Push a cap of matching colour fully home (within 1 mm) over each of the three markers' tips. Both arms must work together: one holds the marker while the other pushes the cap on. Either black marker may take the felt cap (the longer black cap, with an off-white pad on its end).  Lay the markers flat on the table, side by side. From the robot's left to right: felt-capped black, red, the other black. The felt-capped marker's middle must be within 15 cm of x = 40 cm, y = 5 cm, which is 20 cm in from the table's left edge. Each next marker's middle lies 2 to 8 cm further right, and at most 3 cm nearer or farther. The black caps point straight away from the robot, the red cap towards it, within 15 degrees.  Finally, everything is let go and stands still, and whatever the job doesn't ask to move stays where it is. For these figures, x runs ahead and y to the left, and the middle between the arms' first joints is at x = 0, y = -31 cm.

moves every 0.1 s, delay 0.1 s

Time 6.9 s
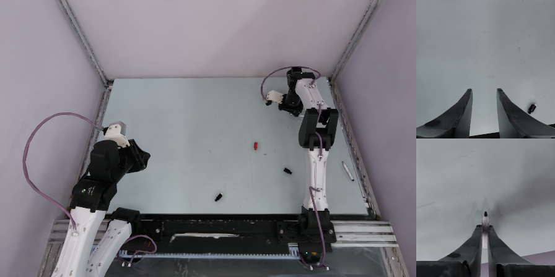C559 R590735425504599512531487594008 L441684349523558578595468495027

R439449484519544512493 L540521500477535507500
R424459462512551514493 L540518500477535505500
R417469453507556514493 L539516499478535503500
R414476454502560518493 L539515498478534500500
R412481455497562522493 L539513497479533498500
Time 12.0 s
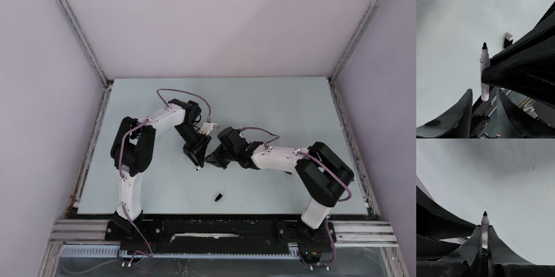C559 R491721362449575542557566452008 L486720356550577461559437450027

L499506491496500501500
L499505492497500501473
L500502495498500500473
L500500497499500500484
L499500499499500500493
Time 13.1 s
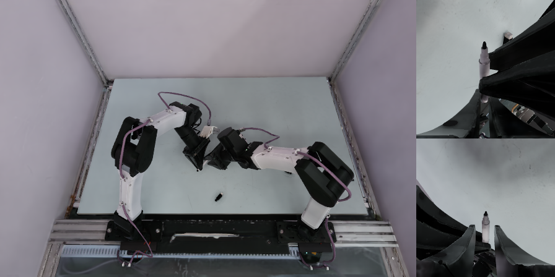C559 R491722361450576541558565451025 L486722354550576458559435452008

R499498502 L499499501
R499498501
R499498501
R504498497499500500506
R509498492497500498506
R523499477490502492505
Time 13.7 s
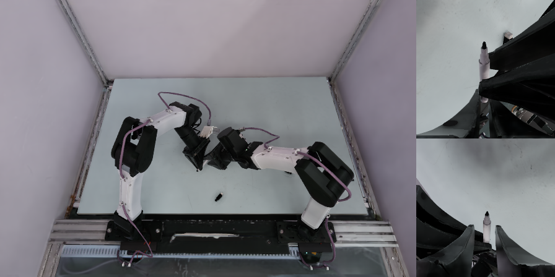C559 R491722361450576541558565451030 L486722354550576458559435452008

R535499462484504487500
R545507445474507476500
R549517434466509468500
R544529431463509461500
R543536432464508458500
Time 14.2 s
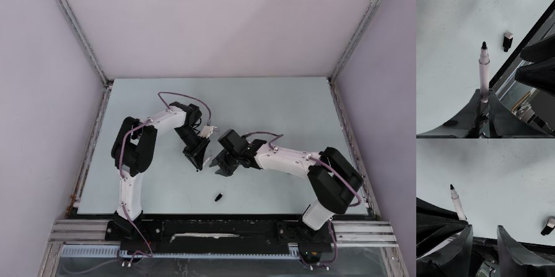C559 R499721348467591524566540437031 L486722354550576458559435452008

R538537446471506463500
R535530458479505470500
R529515474487504480500
R522506485493503487500
R518503490495502490500
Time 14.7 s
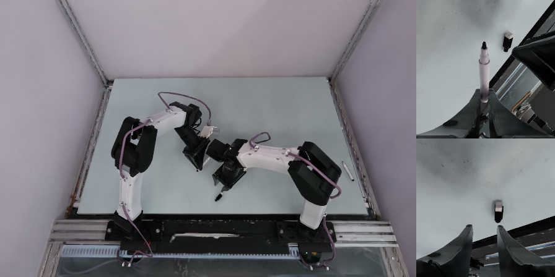C559 R504729336492600503570507429031 L486722354550576458559435452008

R516504491496502491500
R516504491496502492500
R515504492497502492500
R514504492497501493500
R511504494498501494500
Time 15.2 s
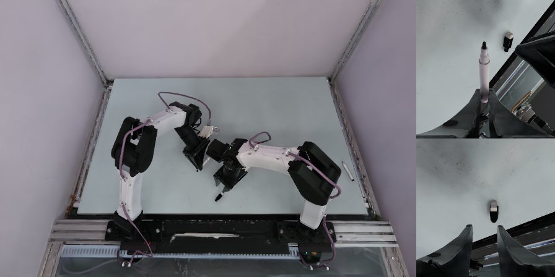C559 R506729335497600501569503428031 L486722354550576458559435452008

R508503495498500496500
R504502497
R502501498
hold
hold
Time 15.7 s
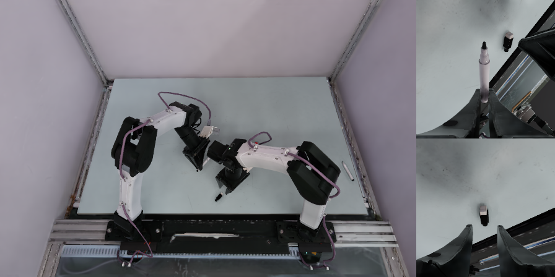C559 R508730334501600499569499428031 L486722354550576458559435452008

hold
R494502499501499501500
R489504497501499502500
R483511496502498503500
R479518497502498504500
R484523499502498504500
R491526500501500502500
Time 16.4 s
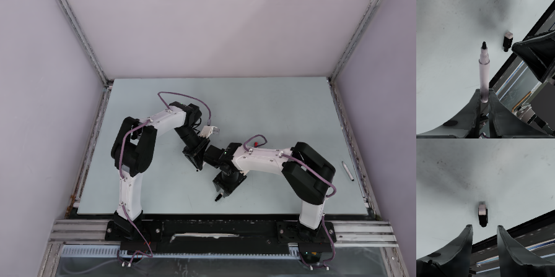C559 R505734331501600499572499430031 L486722354550576459559435452008

R499521500
R501516499500501500500
R500509500
R498505501
R499504501
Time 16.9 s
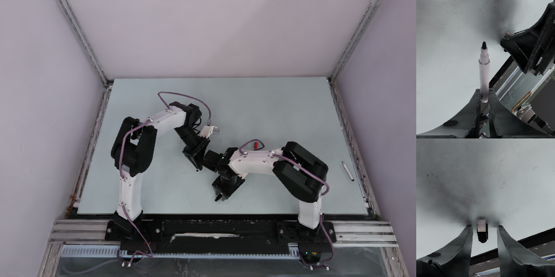C559 R505739330502600499571498430031 L486722354550576459559435452008

R499503501
R499503501
R500503500
R500503500500500501469
R500502500500500501469
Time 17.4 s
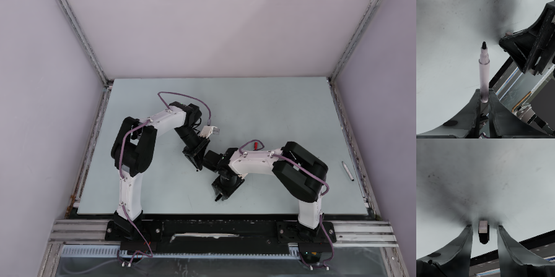C559 R504740331500600499571499430020 L486722354550576459559435452008

R501502499500500500480
R503502499499500499487
R503502499499500499488
R503502499499500499488
R503502499499500499488
R503498499
R503494499
R506490497499500498490
R508487495498500496490
R503474501499499500490
R498462507501498504490
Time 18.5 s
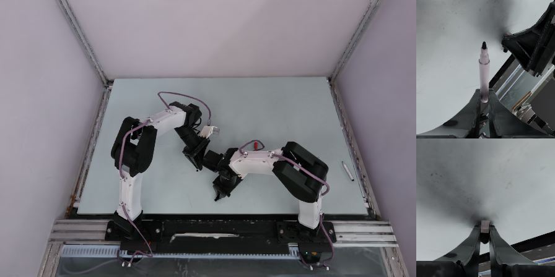C559 R505740330501600498571498430012 L486722354550576459559435452008

R484447536510498520490
R470435563519497535490
R475436587527499543490
R482445596532500545490
R492460590535499539490
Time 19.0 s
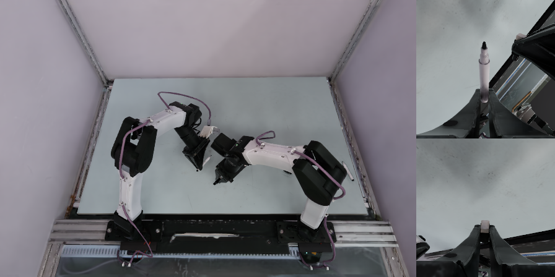C559 R504727350475596516564529428012 L486722354550576459559435452008

R493465586538498536490
R490466577538497531490
R490465571538497527490
R485470550531495520490
R483481531523494514490
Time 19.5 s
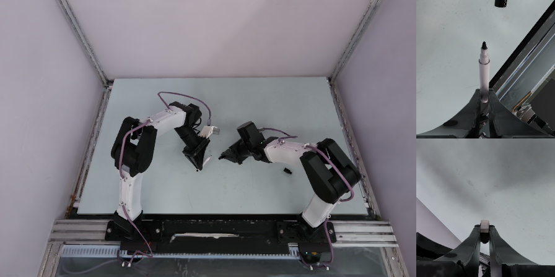C559 R508727373453576545547564440012 L486722354550576459559435452008

R478483512516491510490
R476482503512491508490
R477478502510491507490
R479478501509492506490
R484480504508493506490
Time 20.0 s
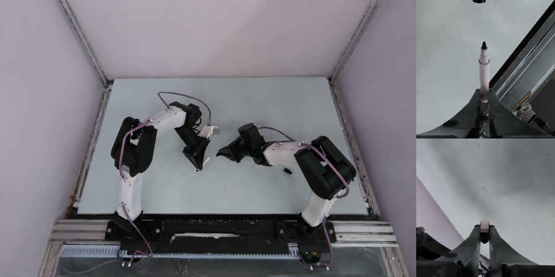C559 R505728373448571548547570446012 L486722354550576459559435452008

R487481506507495505490
R488481506507495505490
R489482506507495505490
R489482506507495505490
R489482506507495505490
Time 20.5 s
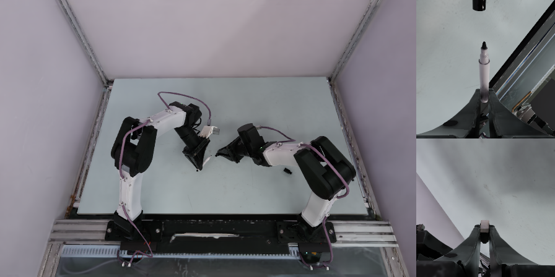C559 R504727373447570548547571447012 L486722354550576459559435452008

R490483505506496504490
R492485505505497504490
R494488505504498503490
R495489505503499502490
R497491504
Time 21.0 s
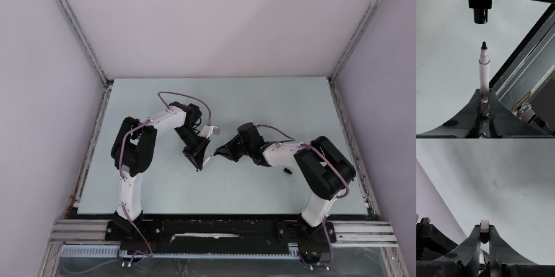C559 R502725374443566548546575452012 L486722354550576459559435452008

R498493504
R500496501
R500498500
hold
hold
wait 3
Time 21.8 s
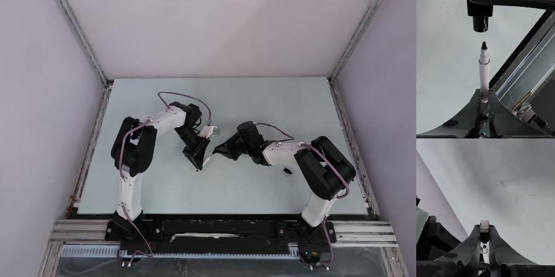C559 R501723375442565549546576454011 L486722354550576459559435452008

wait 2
R501502500
R501502499
R500501498
R499501497
R496501495499499500490
R495501494499498500490
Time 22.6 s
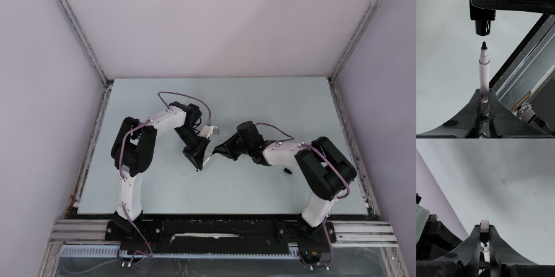C559 R501723374442565549546576454011 L486722354550576459559435452008

R494501493499498500490
R493501492500497500490
R492501491
R491501491500497500490
R491501490500497500490
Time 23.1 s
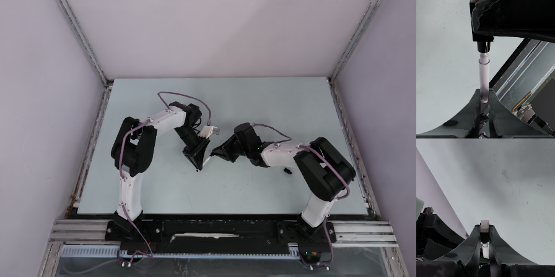C559 R498723371440565546548576456011 L485722354549577459560436452008

R490501489500496500490
R491501490500496500490 L502499501
R490501489499496501490 L503499502
R492500490499496501490 L504499502
R493500491499497501490 L504499503
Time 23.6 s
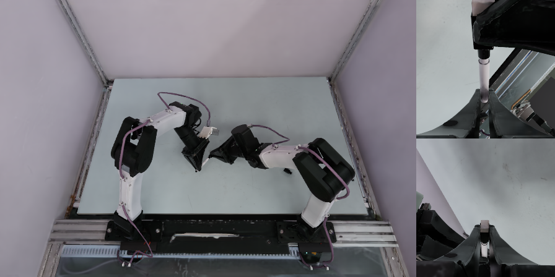C559 R496723369440566546549575457011 L484722353547577457561436453008

R493500492499497501490 L504499503
R493500492499497501490 L504499503
R494500492499497501490 L504500503
R494500492499497501490 L504500503
R494501492499497501490 L504499503
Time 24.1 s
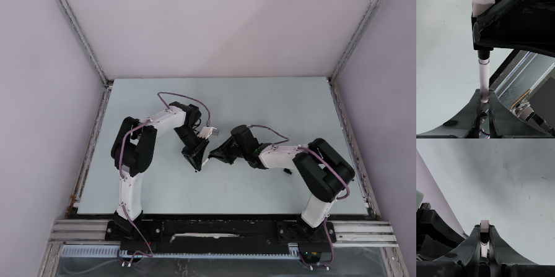C559 R496723369441566546550575457012 L484722353547577457561436453008

R495500493499497502490 L504499503
R497501495498498501490 L503499502
R497501496498498501490 L503499502
R497501496499498502490 L503499502
R497501496499498501490 L503499502
R497501496499498501490 L503500502
R497501496 L503499502
R497501496 L503500502
R497501496 L503500502
R498501496 L503500502
R498501496 L503500502
R498501496 L503500502
R498501496 L503499502
R498501497 L503500502
R498501497 L503500502
R498501497 L503500502
R500501499 L503500502
R502501501499500501490 L503500502
R502501501499500501521 L503500502
R501501501499499501521 L503500502
R502501501499499501519 L503500502
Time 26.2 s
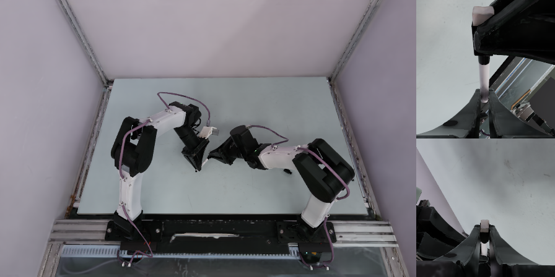C559 R493722366436565541550576458030 L487722355552575460558434451008

R509503511501505498500 L494500496498500504493
R516505520503509496500 L489501492496500508493
R516505521503510496500 L489501492496500508493
R515505519503509496500 L490501493497501507493
R517504515502508495500 L490501494497501507493
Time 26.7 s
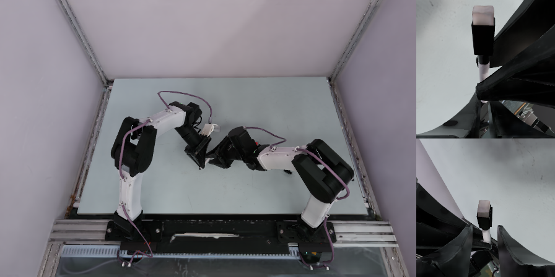C559 R492722364433564539550577459031 L488722355554574460556433451008

R518503509501506494500 L491502494497501506493
R531500500503503489500 L483506503501497511493
R545497492506501483500 L476510511504493516493
R569498488509498475500 L455511524508484524493
R585502487511496467500 L438511532511476530493
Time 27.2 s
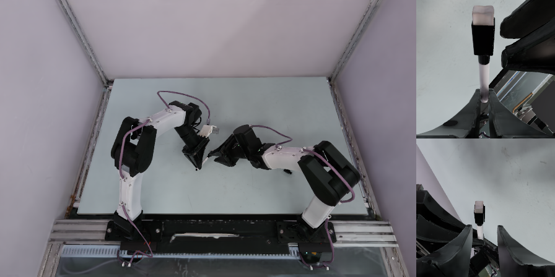C559 R501719365439566543554575461031 L483723356544581462566442452008

R597514484508493461500 L420510539514468535493
R603524480505491457500 L411510539516464538493
R605529477500488456500 L413513538516463537493
R605528475498485457500 L417516538516463535493
R604524475494482459500 L435523534515469526493
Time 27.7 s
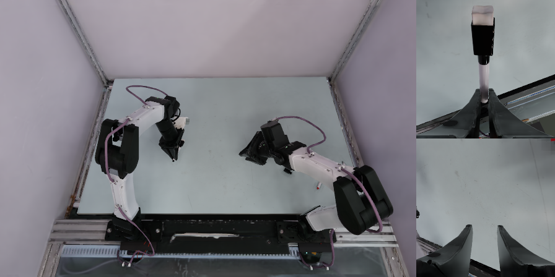C559 R534719365463579549580554472031 L453725368516598487596481480008

R602521475492480461500 L451528532514476519493
R600518475489478463500 L471533518509485511493
R597512477487476466500 L483536509505491507493
R595507480485475470500 L491533500501495504493
R594508480482474473500 L492530496499497503493
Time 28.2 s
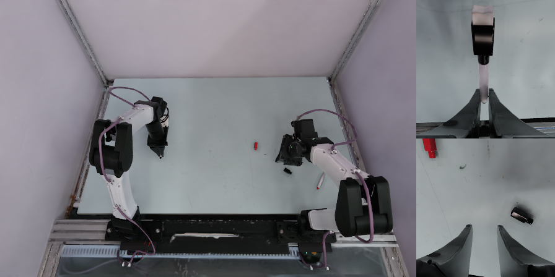C559 R571724362488591539597520484031 L442732373503600497600497497008

R593511477478472477500 L493523497499497503493
R591510475476471481500 L494518499499498503493
R589508475475470486500 L494515500500498502493
R587506474475470490500 L495515500499498502493
R579505477476474495500 L495514500499498502493
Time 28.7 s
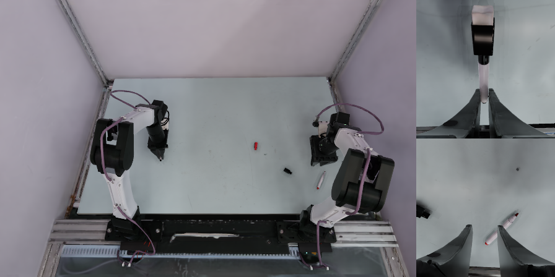C559 R606729360499598518600500504031 L441734373502600497600498497008

R571505480478478498500 L495514499499498502493
R549503483482483500500 L495512499
R530501485486488500500 L496508499
R511498484489491501500 L497503500
R502496484490494501500
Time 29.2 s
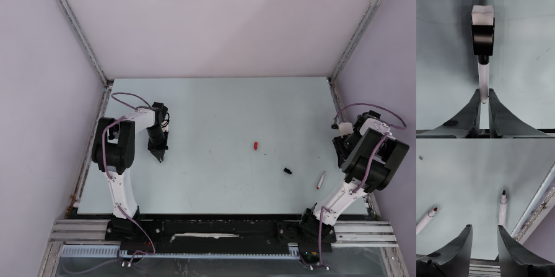C559 R627731359500600506598498518031 L440738373501600496600499499008

R499496485491496501500
R498497486492497501500
R498498487492497500500
R498498487492497500500
R498498488493498500500
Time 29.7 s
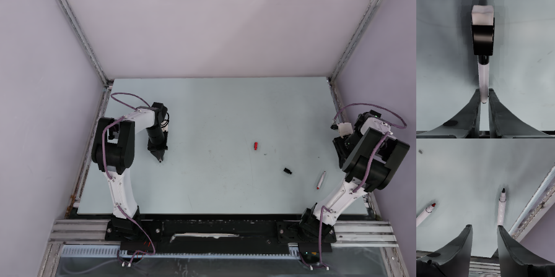C559 R627731358500600504598499521031 L440738373500600496600499499008

R499498490494499501500
R499499493496499501500
R499499497
hold
hold
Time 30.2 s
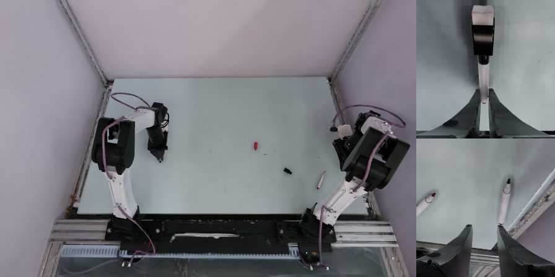C559 R627730356499600498597501523031 L440738373500600496600499499008

hold
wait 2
R503501504 L501499500500500500520
R507502507 L501499501500500500520
R515507515502500499500 L501499501501500500518
R521512521502499498500
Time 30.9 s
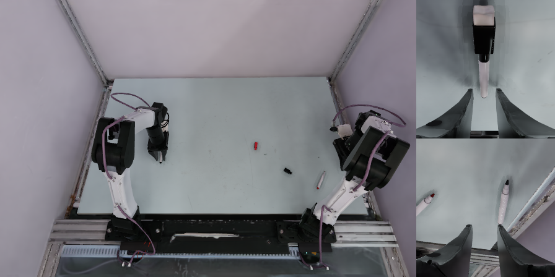C559 R628731358499600498597501523031 L440738373500600496600499499026

R519518518502500498500
R515522513503500498500
R508522506502500499500
R505520502
R501518498500500500500
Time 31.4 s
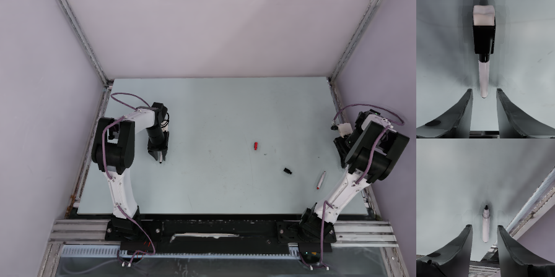C559 R632737362500600499597501524031 L440738373500600496600500499026

R499516495
R499512495
R499508495
R500507496
R499506496
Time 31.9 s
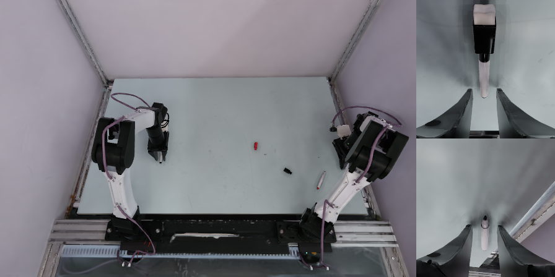C559 R632739362499600498597501524031 L440738372500600496600500500026

R499506496
R499506496
R499506496500501500468
R499506496500501500468
R497506495499501502480
R496506495499501502493
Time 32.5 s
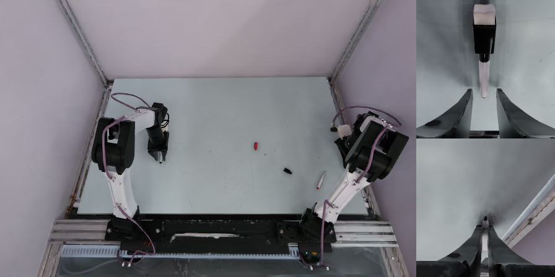C559 R633739362501600499597499524008 L440738372500600496600500500026

R496506495499501502493
R496506495499501502493
R496501495
R496497495
R493493492498501503493
R491489489496501504493
R490477495499504503493
R489465500501507501493
R477455516510514497493
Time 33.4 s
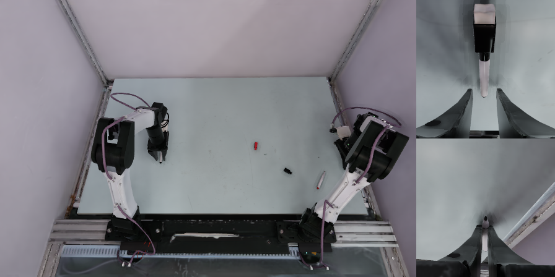C559 R631739359499600495597503523008 L440738373500600497600500500026

R465446531519520492493
R437453529520524493493
R412468519518526498493
R400486507512528504493
R399495502509529508493
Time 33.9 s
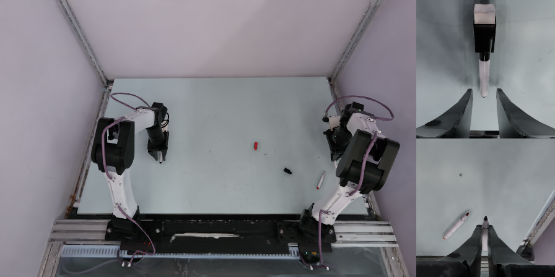C559 R608727364505599509600495505008 L440738373500600497600500500026

R401495507509531512493
R401492511510531516493
R401486519512532521493 L499496496498500500500
R400483524514533525493 L499491492496500500500
R400479529517533529493 L508478489494505494500
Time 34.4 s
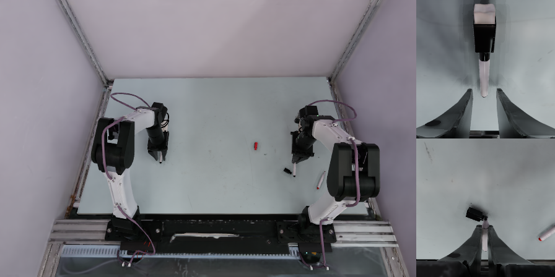C559 R571727364493599514597510479008 L440738372500600496600500500026

R399475532519532532493 L519465487493510489500
R398472532522531534493 L543457482492521476500
R398469533524530535493 L563453479491530465500
R398471528523527535493 L582457469488539457500
R399471525522524536493 L592461462486543452500
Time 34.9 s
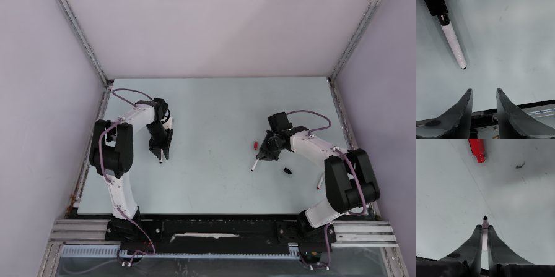C559 R535726367471589536580543458008 L452726367520597487596478480026

R400474520518520536493 L587469463486539455500
R402477516513517536493 L579477465486534460500
R411483511508511531493 L557488474487524471500
R419487505504506526493 L539494483490516481500
R437484498504502519493 L522496491493509487500
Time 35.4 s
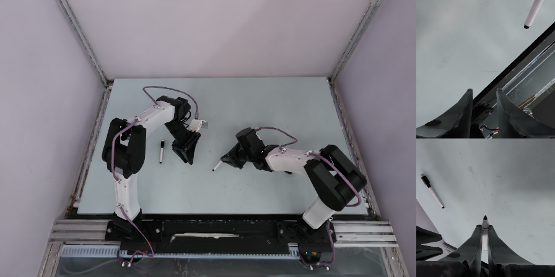C559 R502728364451574546558567454008 L477718358545582464566443452026

R448480494505499515493 L514497496495505491500
R461473499506499512493 L511498497495503493500
R470473504507500510493 L510499497495502494500
R479476510506501508493 L510499498495502495500
R483478512506502507493 L510500498495502495500
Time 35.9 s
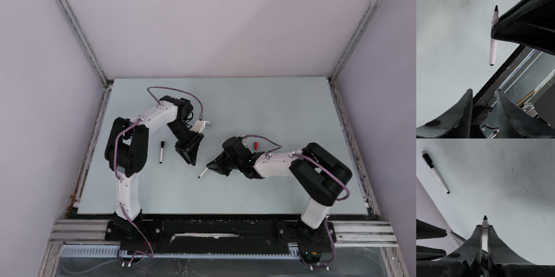C559 R492728358444571543555571456008 L478718357547580462563439451026

R484479512505502507493 L508500498496502496500
R485478511505502507493 L506500497497501497500
R484478511505502507493 L503498497
R485478511505502507493 L502498499
R486480510505501506493
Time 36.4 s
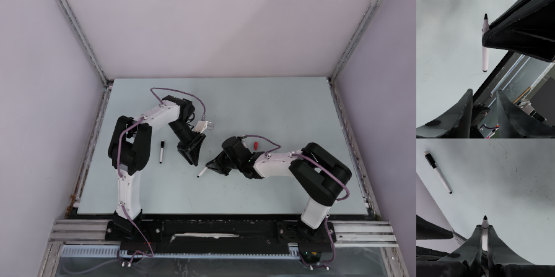C559 R491726360443569545553572456008 L480718356550576458560435453026

R491487507504501504493
R496494503
hold
hold
hold
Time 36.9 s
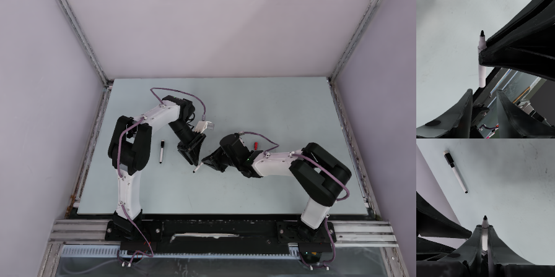C559 R488723362441565548550576458008 L481718356550576458560435453026

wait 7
L503503503502500499500
L508506505504499498500
L510512500503499499500
L511518494
L506519488499500501500
L501518485497500501500
